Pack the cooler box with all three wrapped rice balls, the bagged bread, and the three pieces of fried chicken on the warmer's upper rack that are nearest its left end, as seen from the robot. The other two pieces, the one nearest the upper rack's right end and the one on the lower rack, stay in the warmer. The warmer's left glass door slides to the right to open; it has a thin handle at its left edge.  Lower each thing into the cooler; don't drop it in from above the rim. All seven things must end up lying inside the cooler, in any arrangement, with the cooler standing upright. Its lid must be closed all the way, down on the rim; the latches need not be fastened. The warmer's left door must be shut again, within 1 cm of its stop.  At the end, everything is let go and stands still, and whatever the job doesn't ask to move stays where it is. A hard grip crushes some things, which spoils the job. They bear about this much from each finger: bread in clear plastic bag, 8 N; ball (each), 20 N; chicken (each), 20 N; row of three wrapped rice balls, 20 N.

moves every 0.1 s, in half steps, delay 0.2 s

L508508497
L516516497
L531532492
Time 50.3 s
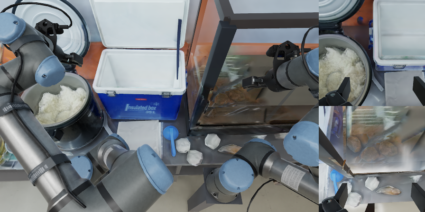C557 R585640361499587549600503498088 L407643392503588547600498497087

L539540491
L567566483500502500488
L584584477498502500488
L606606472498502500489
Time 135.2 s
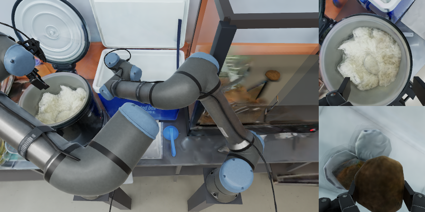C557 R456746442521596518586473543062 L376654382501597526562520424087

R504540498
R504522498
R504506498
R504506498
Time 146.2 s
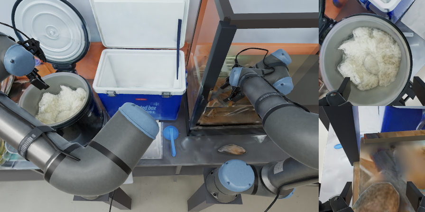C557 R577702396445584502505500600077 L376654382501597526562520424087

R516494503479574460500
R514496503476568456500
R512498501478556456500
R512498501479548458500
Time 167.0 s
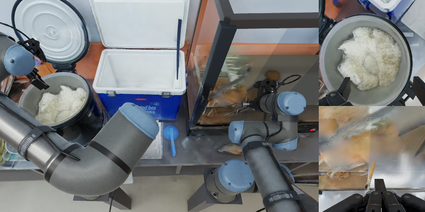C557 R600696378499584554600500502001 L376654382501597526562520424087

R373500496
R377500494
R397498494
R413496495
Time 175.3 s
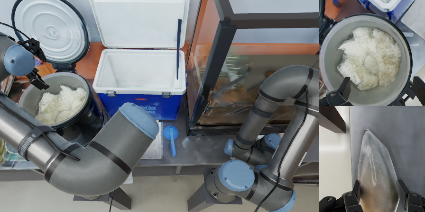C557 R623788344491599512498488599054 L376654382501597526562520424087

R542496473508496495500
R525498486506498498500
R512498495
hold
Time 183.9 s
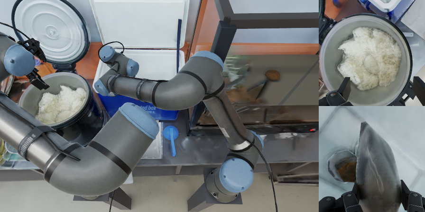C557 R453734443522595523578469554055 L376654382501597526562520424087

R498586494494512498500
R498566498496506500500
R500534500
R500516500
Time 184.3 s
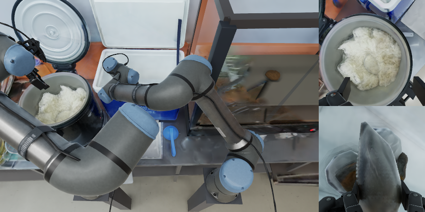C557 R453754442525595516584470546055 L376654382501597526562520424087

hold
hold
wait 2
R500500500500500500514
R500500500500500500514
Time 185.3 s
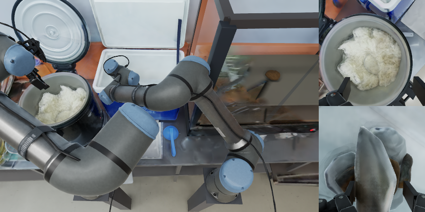C557 R453757442525596516584471545069 L376654382501597526562520424087

R498412496504502500500
R496388494
R491360487502500500500
R488352481498496502500
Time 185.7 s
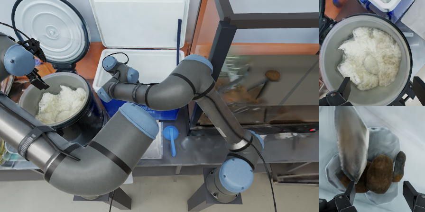C557 R453748441525595516584470545069 L376654382501597526562520424087

R484348473492494501500
R482350469486494501500
R484362471478498502500
R492372475474504506500
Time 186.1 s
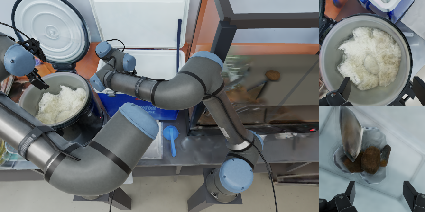C557 R451723438525596514583471547069 L376654382501597526562520424087

R501394484477508508500
R505412488479508508500
R503438490484504503500
R499450490488502501500
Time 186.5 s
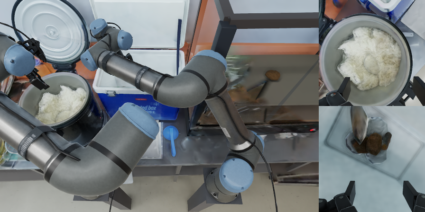C557 R450702434523597501585480549069 L376654382501597526562520424087

R498474494494500500500
R498490498
hold
hold
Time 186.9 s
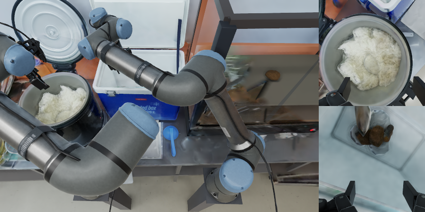C557 R450693432521598493586485549069 L376654382501597526562520424087

hold
R511500489500502500519
R522498478500502502519
R545492454504502504519 L509494511500502502500
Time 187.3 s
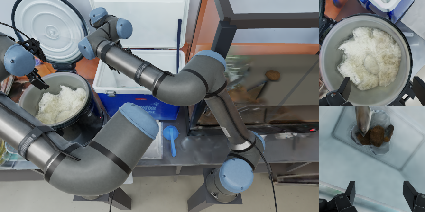C557 R450693432521598493586486549069 L376654382501597526562520424087

R557484437507500508506 L520486523502506502500
R581480411509500509500 L542466551504512506500
R594478398509500509500 L557454568506516506500
R604478392507504510500 L579438592507522508500
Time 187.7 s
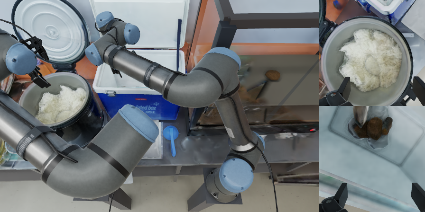C557 R458693424518598494587486548088 L378653384500596526561521423087

R604480394503506508500 L590432601507526508500
R604480396501508508500 L597426611507528510500
R604480394503508508500 L597426611509528509500
R604482394505508508500 L597426609509526509500
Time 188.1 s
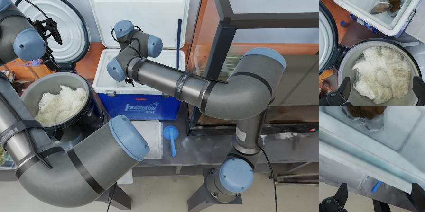C557 R477690405513599497589490545088 L392642400500595530548527417087

R604482392505506510500 L597426609509526509500
R606482389505504510500 L599426611507526511500
R604482392505504510500 L597428611507528511500
R606484393505506508500 L597432613507526510500
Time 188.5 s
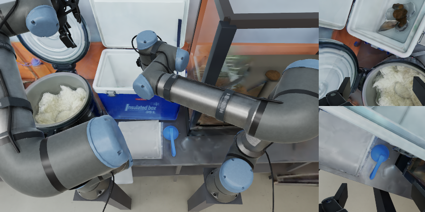C557 R496687385508600499591493541088 L410628420500594535532534412087

R606482395505506508500 L595438615509526507500
R614482399507506508500 L596448623507522508500
R619480404509504507500 L594456627505522508500
R630482422508504505500 L593472635503518508500
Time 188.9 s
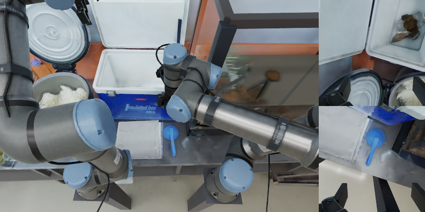C557 R515684366503600501592496538088 L427616440500592540515539409087

R636480437508504505500 L587484636502516506500
R636482465506506506500 L581500634502512504500
R631482484504506506500 L572508629500508504500
R612488501500504504500 L561514610500506504500
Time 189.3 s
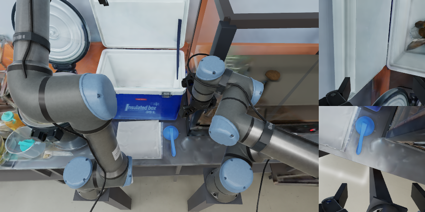C557 R538681353500600506594498535088 L443610464501591542503542409087

R596490502 L552512596498506504500
R570492501500502502500 L535510567
R554492496 L528508554
R528494496 L514508525
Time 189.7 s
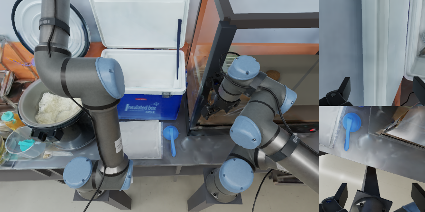C557 R558679352498600507594500533088 L453612484501591542498542409087

R512496497 L509504511
hold
hold
hold
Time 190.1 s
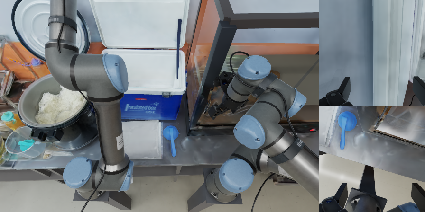C557 R563678352498600507595500532088 L456613488501591542498542409087

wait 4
L500524502
L500548504
L498574504
L500576502
L500572498
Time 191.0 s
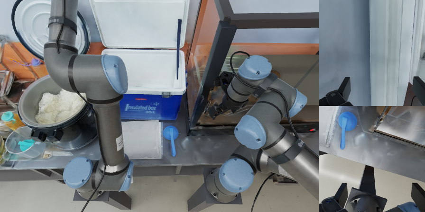C557 R563678352497600508595500532088 L456618489501591542498542409087

L500558496
L499532468506502500500
L497514442510502499500
L497504406516500499500
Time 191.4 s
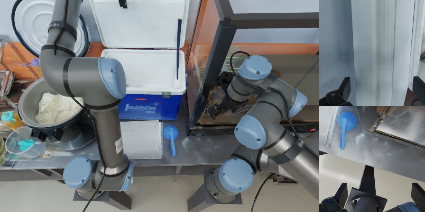C557 R563678352497600508595500532088 L456631489501591542498542409087

L496508394518500499500
L495518384520500500500
L495524386520500500500
L495534390522500500500
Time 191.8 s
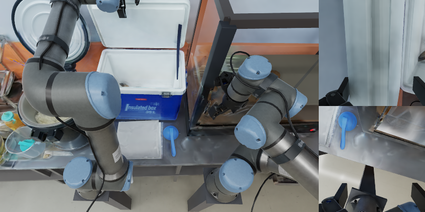C557 R563678352497600508595500532088 L456633473501586550498550414087

L498540392524500498500
L498550396524500500500
L498558398524500500500
L497566404526500500500
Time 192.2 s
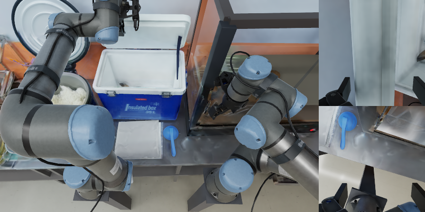C557 R563678352497600508595500532088 L455640453502579562498562421087

L497568410530500498500
L497576416532500498500
L498582420534500499500
L498588426534500499500
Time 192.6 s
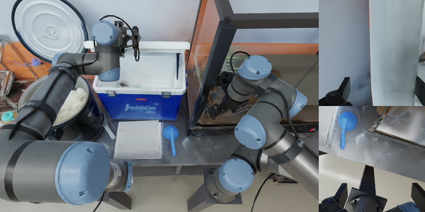C557 R563678352497600508595500532088 L455652436502567574498574433087

L499590432536500499500
L497588442532500499500
L498588452530500500500
L499582464526500500500
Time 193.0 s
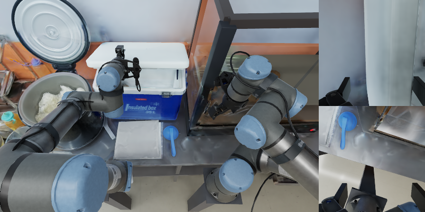C557 R563678352497600508595500532088 L455667423502549587499587451087

L500580470522500498500
L500564480518500499500
L499554484514500499500
L499530492508500501500
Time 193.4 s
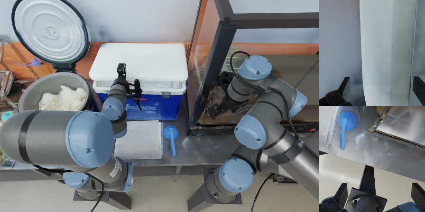C557 R563678352497600508595500532088 L454682417502535594499594465087

L500514494
hold
hold
hold
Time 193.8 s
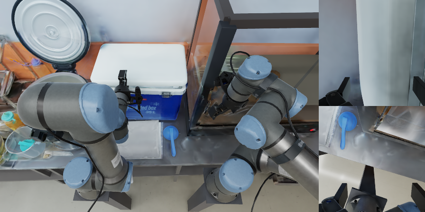C557 R563678352497600508595500532088 L454687415502530595499595470087

L499500484
L499500468
L499502456
L498502454
L492488444490500499500
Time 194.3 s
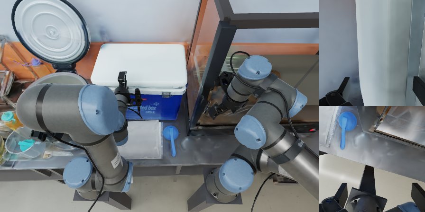C557 R563678352497600508595500532088 L454687412502530595499595470087

L487474433480500500500
L481452439472500500500
L485464457476500502500
L481456467474500500500
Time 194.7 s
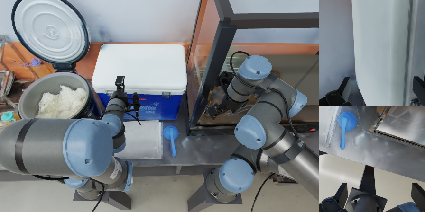C557 R563678352497600508595500532088 L453685402502538593499593462087

L486472473480500500500
L486462471480500500500
L488474475480500502500
L490476481486500501500
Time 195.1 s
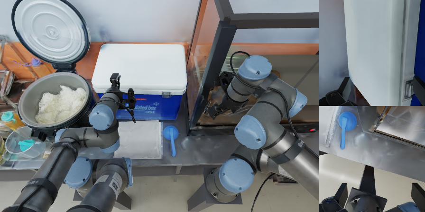C557 R563678352497600508595500532088 L450678395502551586499586449087

L495490492
hold
hold
hold
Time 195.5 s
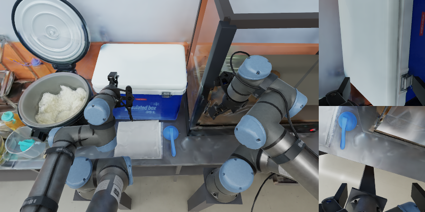C557 R563678352497600508595500532088 L449675392502558582498582443087

hold
hold
hold
hold
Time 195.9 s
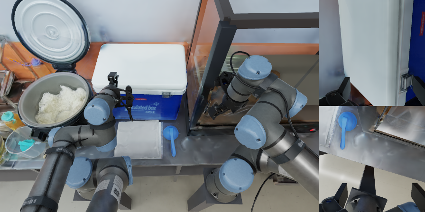C557 R563678352497600508595500532088 L449675392502558582498582443087

hold
hold
hold
hold
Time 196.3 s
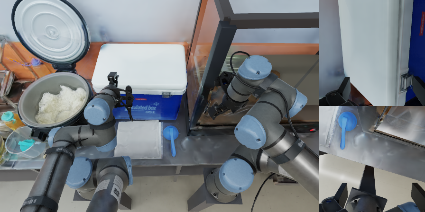C557 R563678352497600508595500532088 L449675392502558582498582442087

hold
hold
hold
hold
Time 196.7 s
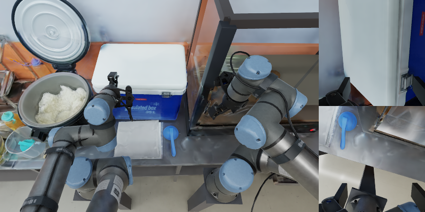C557 R563678352497600508595500532088 L449675392502558582498582442087

done
